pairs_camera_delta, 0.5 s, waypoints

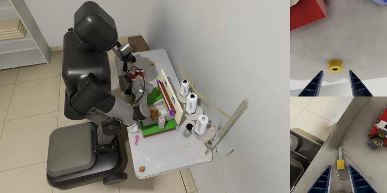R -126 -38 1341, -42 11 90, 73 -55 41, 29. L -125 -312 1541, 14 12 98, -96 -22 17, 43. Camera 1085, 0 -59 -80

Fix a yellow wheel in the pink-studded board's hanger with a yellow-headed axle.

R: position x=-5 y=+3 z=+16 rotation rx=-0.2 ry=+0.3 rz=-0.2 grip=-1 | L: position x=+4 y=+4 z=+19 rotation rx=-0.1 ry=+0.2 rz=+0.3
